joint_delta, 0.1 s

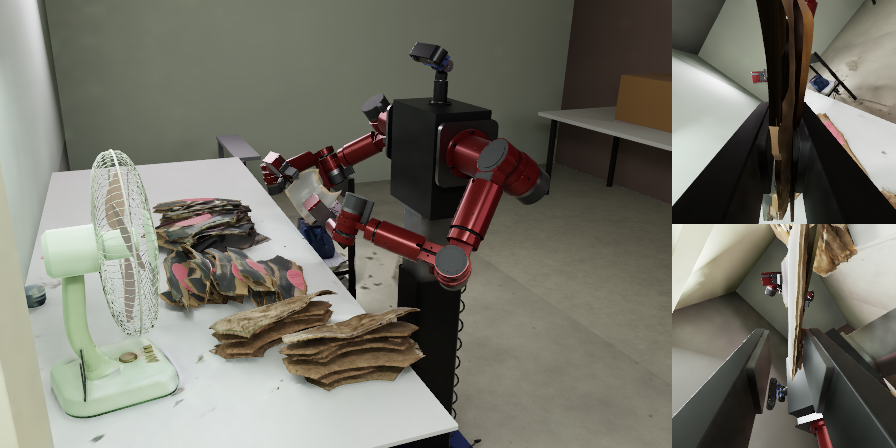R joints 142 -54 27 61 -19 77 28, 385 -238 364, -12 99 10, -67 0 -75, 24. L joints -126 -71 137 -91 -113 54 120, 411 86 346, -12 -99 -10, -62 15 -77, 10. Camera 944 1679 924, -32 -88 -34, -94 34 0

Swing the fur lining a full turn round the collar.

R495522507536489470515499 L500500500500500500500490
